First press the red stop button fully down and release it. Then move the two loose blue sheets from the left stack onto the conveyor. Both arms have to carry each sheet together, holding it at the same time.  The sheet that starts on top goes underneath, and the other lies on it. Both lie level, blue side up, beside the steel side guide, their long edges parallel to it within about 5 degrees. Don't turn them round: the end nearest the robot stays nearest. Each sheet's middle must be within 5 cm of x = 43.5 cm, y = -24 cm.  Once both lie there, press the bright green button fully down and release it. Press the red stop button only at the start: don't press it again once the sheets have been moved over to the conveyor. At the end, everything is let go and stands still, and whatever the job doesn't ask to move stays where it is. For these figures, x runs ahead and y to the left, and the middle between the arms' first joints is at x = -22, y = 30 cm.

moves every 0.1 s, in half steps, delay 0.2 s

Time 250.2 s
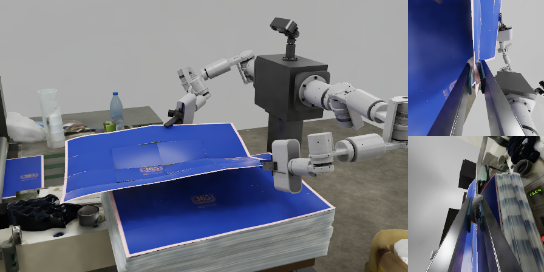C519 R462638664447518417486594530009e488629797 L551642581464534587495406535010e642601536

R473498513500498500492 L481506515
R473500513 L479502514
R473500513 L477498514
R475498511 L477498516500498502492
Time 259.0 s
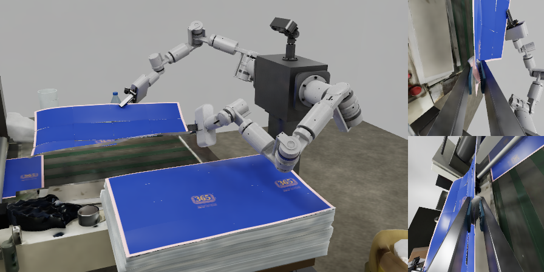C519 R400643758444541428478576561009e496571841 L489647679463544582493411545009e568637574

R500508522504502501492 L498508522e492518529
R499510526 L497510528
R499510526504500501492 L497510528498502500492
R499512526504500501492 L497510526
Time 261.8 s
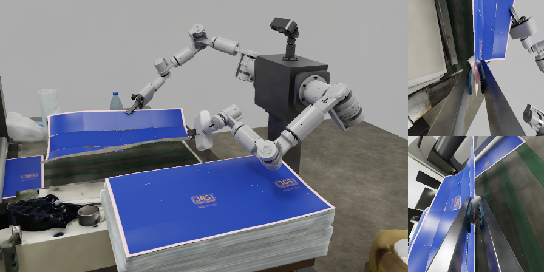C519 R403662790440552439479563575009e502576853 L489665710467549581491413549009e563647601

R504518521 L502518521498502500492
R506520522504502501492 L502518521
R506520522 L502516521
R502510513 L502510513
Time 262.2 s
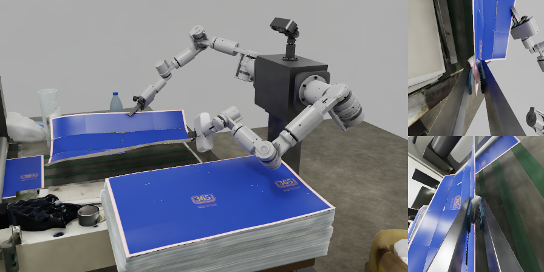C519 R404666794439553441479561577009e503578855 L490669714468550581491414550009e563648605

R504514511504500501492 L504512513
R505518517 L503516517
R506522520504500499492 L504520519
R506522520504502499492 L502520519
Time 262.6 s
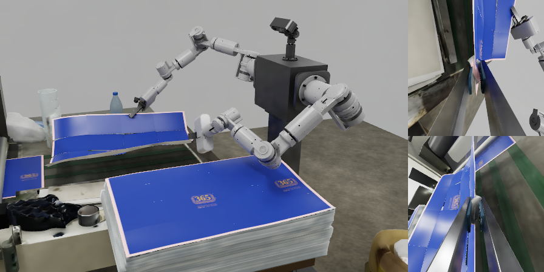C519 R405669797439554443479559578009e504579856 L490672718468550581491414550009e563650608

R504520519504502501492 L502520521500502500492
R504520519 L504520521
R507520518504500501492 L504518519
R506520520 L504518519
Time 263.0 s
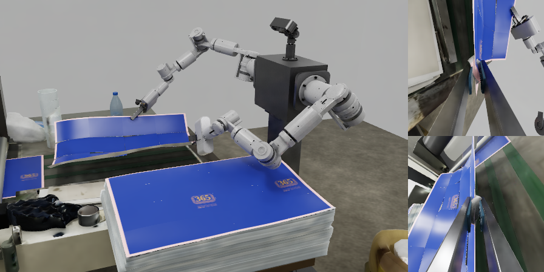C519 R406674801438556445480557580009e504581858 L491676722469550581491414550009e564651611

R504514513 L502512513
R504516513504500501492 L502514513498500498492
R505520515 L503518515e497496507
R505522517504502501492 L505520517
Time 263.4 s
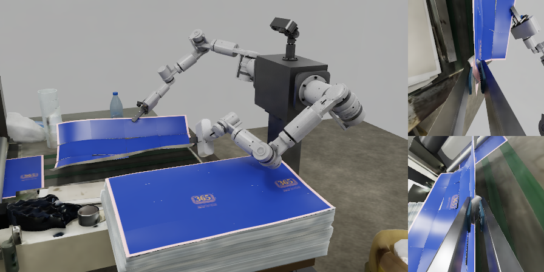C519 R407677805438557446480555581009e505583859 L492680725469550581490414550009e565652614

R507522518504502501492 L503522517
R505522517504500501492 L502520519
R505522517504500499492 L504520519500502500492
R507522518 L504520519
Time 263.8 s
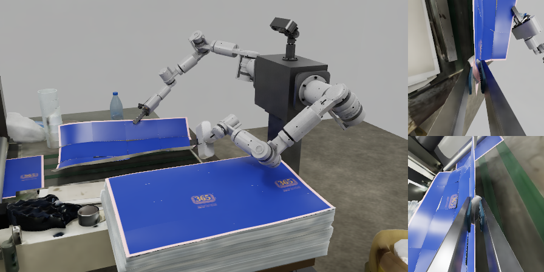C519 R408682808437558448480553582009e506586860 L492684729469551581490414550009e565652617

R505520517504500501492e508516512 L504520519
R504514513 L502512511
R504514513504500501492 L502514511
R505520515 L503518515e497496507
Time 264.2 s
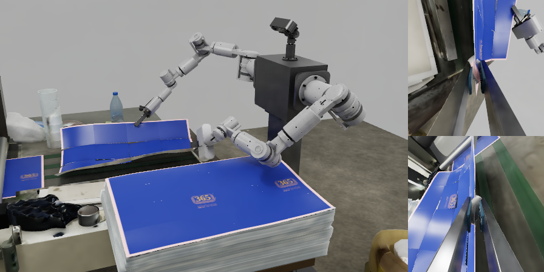C519 R409686812437559450480551584009e506588861 L493688732470551581490414550009e566653620

R507524518504502501492 L504520519e496494509
R506524520 L503520517500502500492
R507522518504500501492 L505522517
R507522518 L504520519
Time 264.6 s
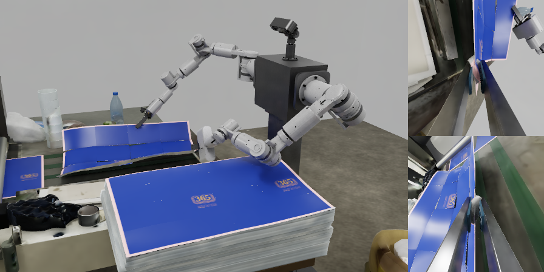C519 R410690815437560451480549585009e507591863 L494692735470551581490414550009e566653622

R505522517504500501492 L504520519
R506524520506502501492 L504520519
R504514511 L502512511
R504514511 L502512511
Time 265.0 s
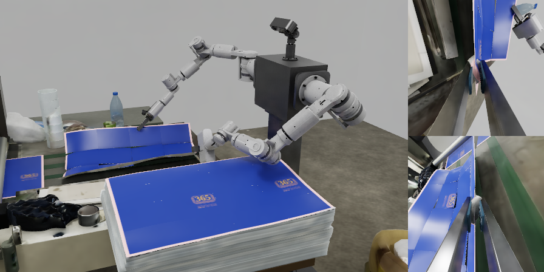C519 R412695818436561453480546587009e508594863 L495697739471551581490414550009e566653626

R505518515502500500492 L503518515
R504514511 L504512511
R502504502 L501504504500502500540
L500500500500502500540e493492497
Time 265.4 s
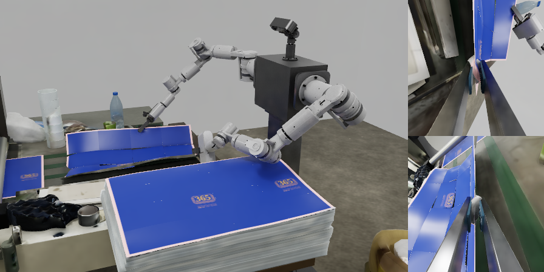C519 R412698821436562454481545587009e509596864 L495700742471551581490414550009e567653629

L500498500500500498540
L498500500500500500540
L498500500500500500540
L500500500500500500537
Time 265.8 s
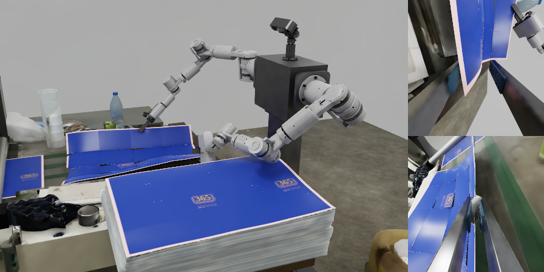C519 R413698821436562455481544588009e509596864 L496700742472551581490414550051e566653629

L500500500500500500524
L500500500500500500510
hold
hold
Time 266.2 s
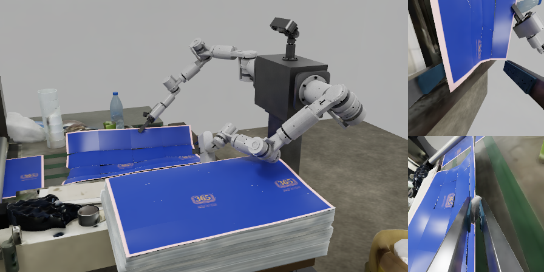C519 R413698821436562455481544588009e509596864 L495700742472551581491414550095e566653629

hold
R491502506502498498492 L503500494
R481504515504496499492 L505500487
R478504516506496501492 L505502483
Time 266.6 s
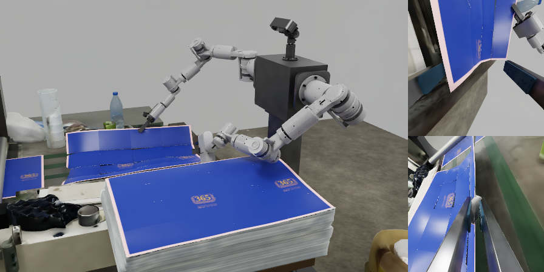C519 R412698822436562455481544588009e508596864 L496700742472551581490414550095e566653628

R479504514504496501492 L505500485
R479504514504496501492 L498490487
R481504513 L492478490
R481506513504496501492 L491476492
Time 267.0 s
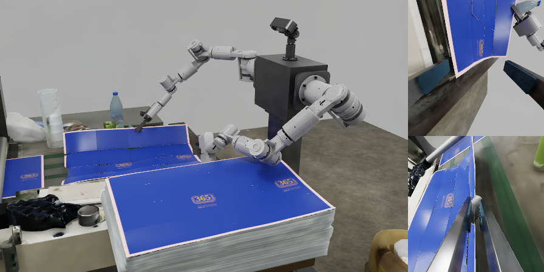C519 R407699825437563455478541589009e505597861 L496700739471551581490414550095e567654625

R481506513504496501492 L491476492
R486504509 L493480495
R488504510502496498492 L494482491
R486504511 L496484487
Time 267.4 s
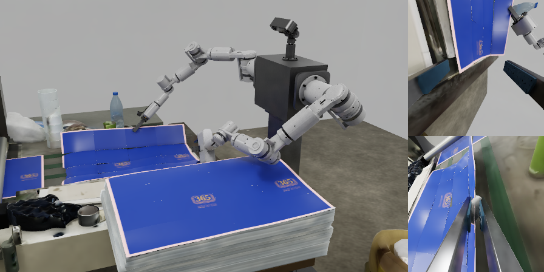C519 R403699828437564455476539589009e502600858 L495695738472551581490414550095e565652623

R486504509504496501492 L496486487500498502500
R486504508 L498488487
R488502508 L498490489e491490482
R490502508502498500492 L498490491e489486482
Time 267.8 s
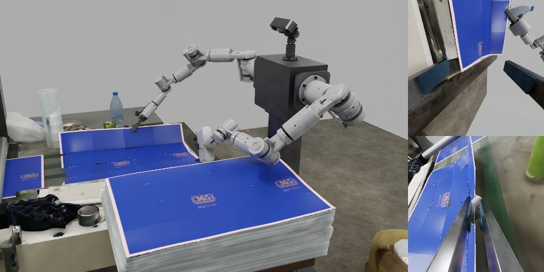C519 R400700830439565455474537589009e500602855 L494692735471551581490414550095e564651621

R493502507 L497490493
R493504505 L499492494
R491502504502498498492 L499492494
R493502505 L497492493
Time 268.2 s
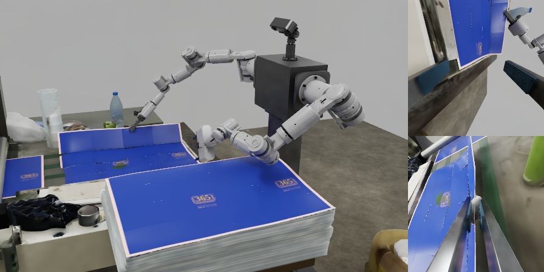C519 R398700832439565455472536589009e498604853 L493690733470551581490414550095e563650618

R493502503 L499494494
R495502505 L499494494
R495502503502498500492 L499496494
R495502503 L499496496
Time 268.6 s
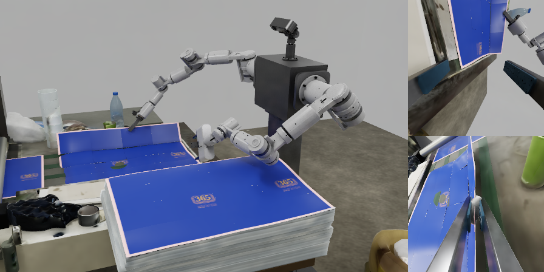C519 R397700833439566455472535589009e497606850 L493688732470551581491414551095e563649617

R495502503 L499496496
R496502501 L499494496
R498502502 L498496498
R498500502 L500496498
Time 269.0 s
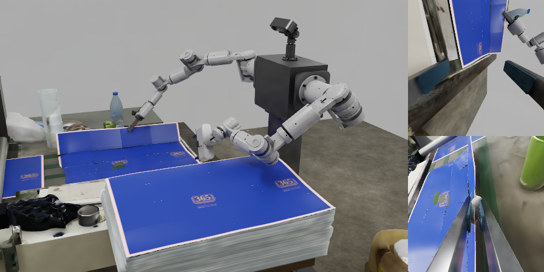C519 R395701834440566455471534589009e496608849 L493688731470551581491414551095e562649616

R495502503 L500496498
R495502503502498500492 L499496496
R498502502 L499498496
R498500502 L499498496
